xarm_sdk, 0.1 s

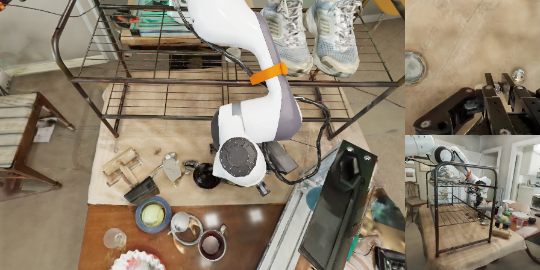R 710 233 50, -16 30 -94, 86 50 2, 17. Camera 908 65 739, -45 0 -89, 0 100 0
arm.set_servo_cartesian([710.5, 232.5, 50.3, 178.8, -19.9, 120.6])
arm.set_gripper_position(164)

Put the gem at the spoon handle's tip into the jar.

arm.set_servo_cartesian([698.2, 193.4, 116.4, 180.0, -20.3, 120.0])
arm.set_gripper_position(3)
